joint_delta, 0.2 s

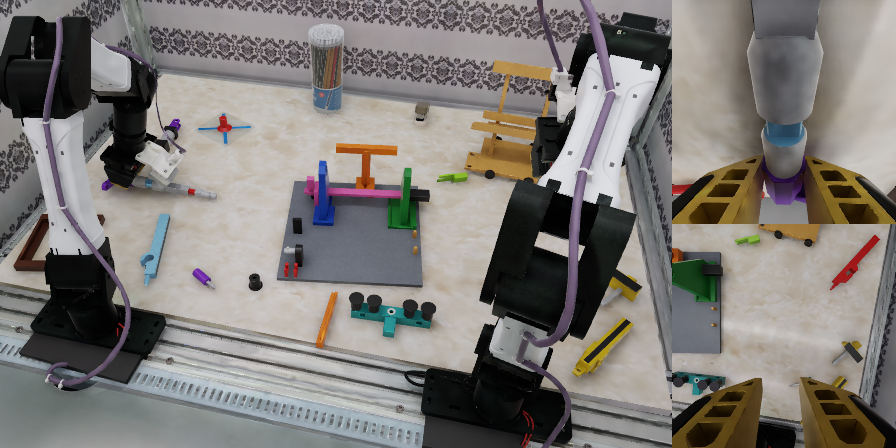R joints -15 66 77 -78 -10 -24, 233 -336 249, 41 6 -91, 17 -99 1, 25. L joints 15 109 67 -43 -15 105, 331 426 18, 2 29 -96, -100 2 -1, 26. Camera -433 -181 755, 69 17 -70, 23 -97 -1

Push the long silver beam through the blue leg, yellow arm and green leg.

R501496492511485513518 L500490512479500500474
